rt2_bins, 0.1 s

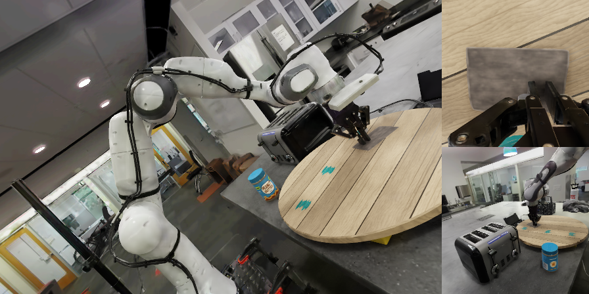R 640 -140 71, -1 -5 -100, -95 30 0, 15. Camera 112 -680 432, 27 95 -15, 72 -30 -62

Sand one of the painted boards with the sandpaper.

0 132 128 128 128 128 128 213
